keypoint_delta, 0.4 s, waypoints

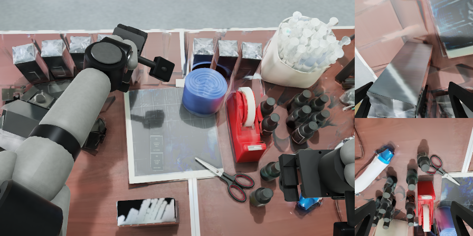R 240 523 91, 0 100 1, -100 0 -4, 89. L -94 666 388, -8 95 31, -31 28 -91, 89. Camera 745, 4 93 36, 100 -4 0

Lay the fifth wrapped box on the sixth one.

L497499491519485550484515450
